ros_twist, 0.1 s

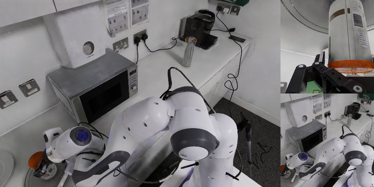R 544 475 120, 54 47 -70, -65 76 0, 87. Camera -2 398 856, 51 -50 -70, -70 -71 -1

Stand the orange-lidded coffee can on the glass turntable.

twist: {linear: {x: -0.121, y: -0.109, z: 0.174}, angular: {x: 0.00, y: 0.00, z: 0.00}}
gripper: {position: 0.087}
